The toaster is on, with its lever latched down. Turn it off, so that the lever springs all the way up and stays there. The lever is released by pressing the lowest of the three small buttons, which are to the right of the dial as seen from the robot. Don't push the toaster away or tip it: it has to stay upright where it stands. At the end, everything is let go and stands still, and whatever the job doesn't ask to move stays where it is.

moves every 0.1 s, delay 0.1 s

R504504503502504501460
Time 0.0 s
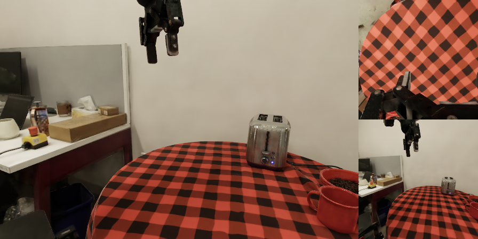C513 R492498358510599490447514584088e405418275

R509507506504507503460
R519516513508516506460
R528523519511522509460
R540531526515531512460
R548536532518536514460
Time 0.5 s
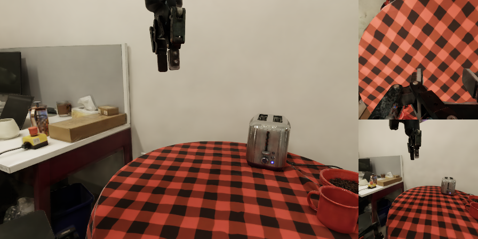C513 R497504361503600499463502593049e411417279

R553539536519540516460
R556541537519541517460
R557541538519542517470
R558541539519542516479
R558541539519542516488
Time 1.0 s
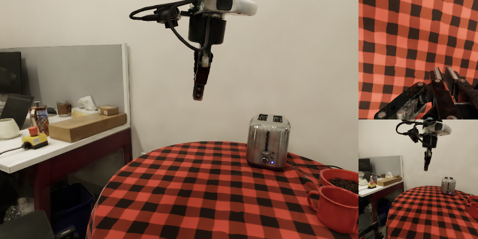C513 R513518371491597524510477597008e426416290

R557541539519542516500
R558541538520542516500
R559542537520542516500
R560543536519541516500
R561544536519541516500
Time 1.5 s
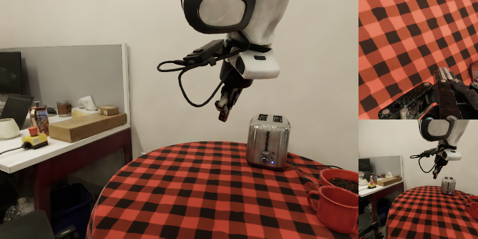C513 R534535385494583555566462564001e447422303

R562545537520541516500
R562546538520541515500
R563547537520540515500
R564548537520540514500
R565549536520541514500
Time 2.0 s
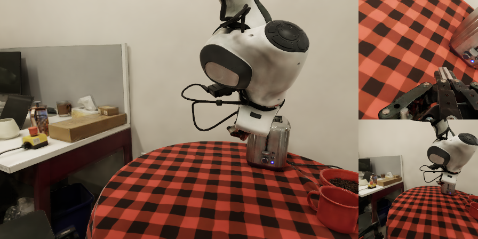C513 R551550395511569572593468517001e463432313

R566549536520541514500
R563548533519539513500
R561546531518536512500
R554539527515531510500
R548534523512527508500
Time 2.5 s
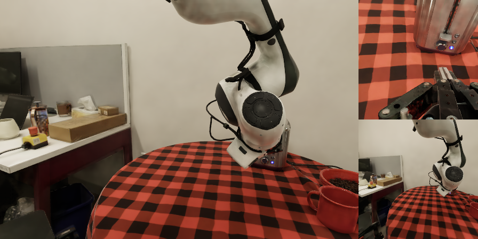C513 R569567406536555576593489464001e478449322

R538524518508520506500
R529517515506515504500
R520509511503510502500
R514504507501506501500
R510501504500504500500
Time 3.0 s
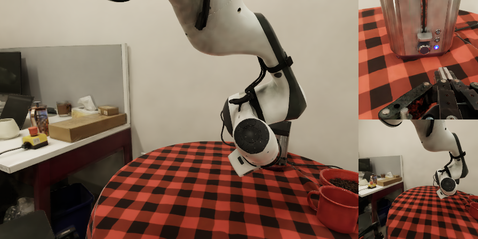C513 R579576411547550572584500445001e484461327

R508499502499503500500
R506499502
R505499502
R504500502
R502501502
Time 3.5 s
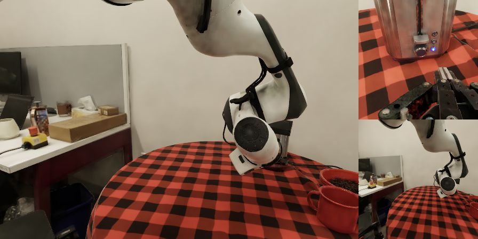C513 R580576412549550571582500443001e484463327

R502501500
hold
hold
hold
hold
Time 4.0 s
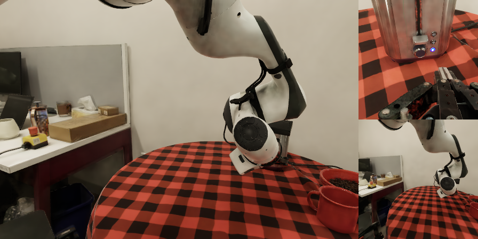C513 R581576412550551571582500442001e484464328

R506507506
R511515513
R517522521
R520528527
R521528529
R521525529
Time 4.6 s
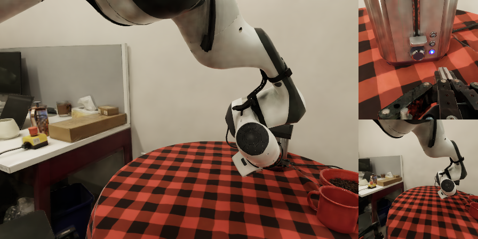C513 R585581416550550570582499442001e486471330

R519518526
R518512523
R515507520
R512504518
R510503516
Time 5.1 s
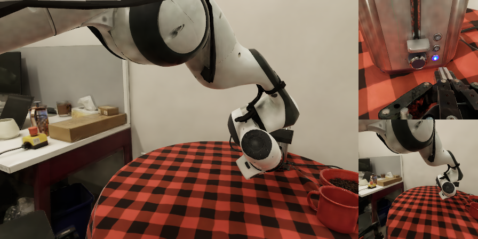C513 R590586424550551570582499442001e487484335

R508502514
R507502514
R506502514
R504502511
R503502508
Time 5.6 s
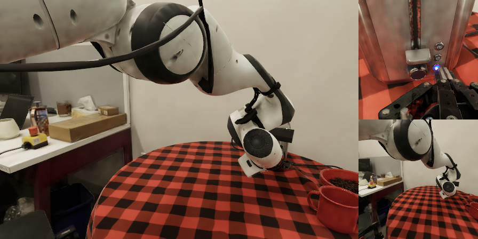C513 R593587427550551570582499442001e486490337

R502501507
R501500507
R497498501
R494496496
R492495492
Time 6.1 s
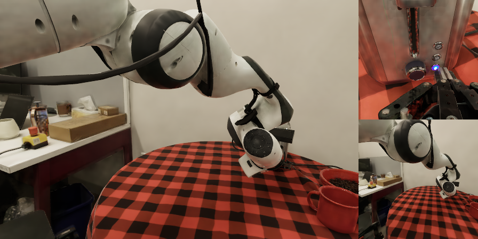C513 R593588427551551569581499442001e486491337

R490493489
R489491488
R488488489502498500500
R487486489502498500500
R486486489502498501500
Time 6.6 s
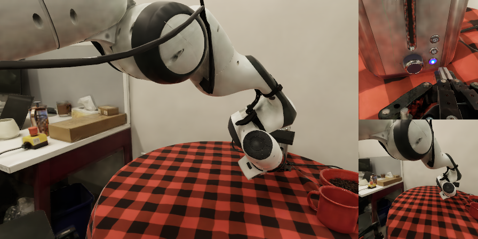C513 R593588425551551569581498441001e487489336

R486486488502498501500
R487487490502498501500
R489488492
R490489494
R490490495
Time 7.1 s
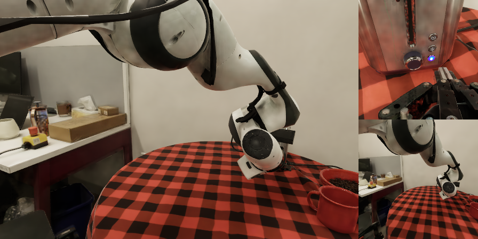C513 R591587423551551569581499441001e487485335

R491491496
R492491496
R492494495
R491500494
R490506495
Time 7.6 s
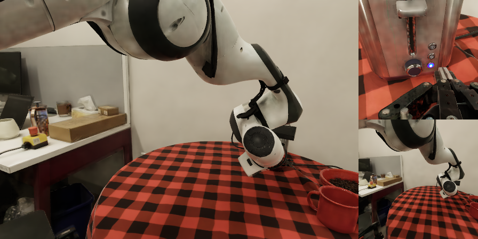C513 R591582423551549571582499442001e487482334

R492509496
R495508498
R499505500
R501502501
R503500501
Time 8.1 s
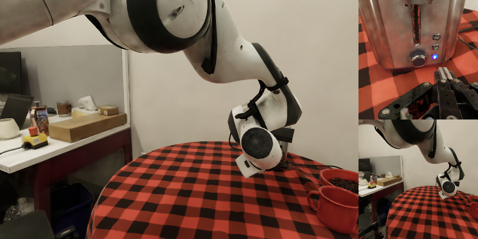C513 R588584421549550571582500443001e487479333

R503500501
R503500501
R503500501
R503500501
R503500501
R502501501
R502502501
R501502500
R501503500
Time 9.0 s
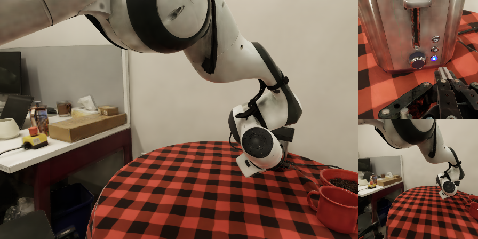C513 R589584422549550571582500443001e487479333

R501503500
R494491490499500500540
R486479479500500500540
R478465468500500500540
R470453459500499500540
R467450458500499500540
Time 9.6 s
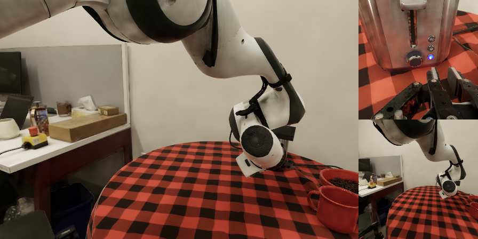C513 R588581418550550570581500442025e487475331

R464452460500499501540
R467466471500498501540
R472479481500498501540
R477489489500498501534
R482494493500498501525
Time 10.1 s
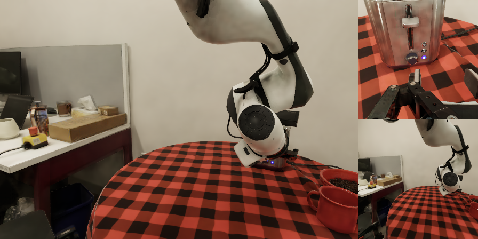C513 R582568408551550570581499442072e483458325

R486496495501499501516
R489495495501499501508
R491494495
R494495496
R496497497
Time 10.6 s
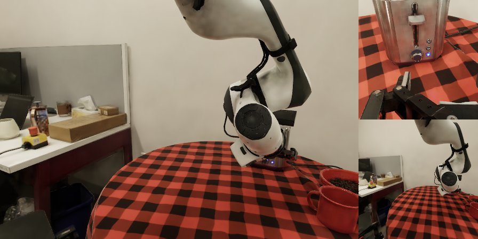C513 R580568407550550571582500443088e482456324

R498500499
hold
R501502501
R502502501
R502502501
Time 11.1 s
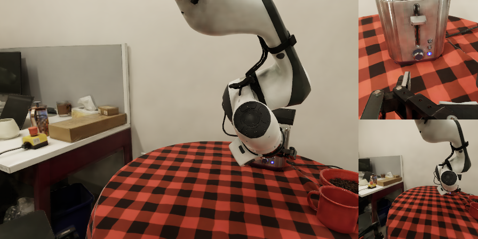C513 R578567407549550571582500443088e481454323

R502502501
R502502501
R502502501
R502502501
R502502501
R502502501
R502502501
R502502501
R502502501
R502501501
R502501501
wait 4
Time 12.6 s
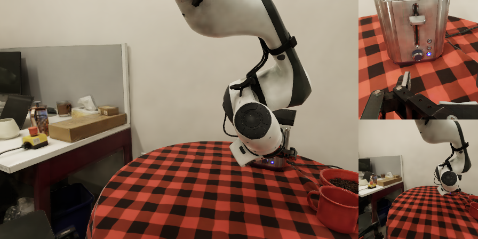C513 R579567407549550571582500443088e481455323

done
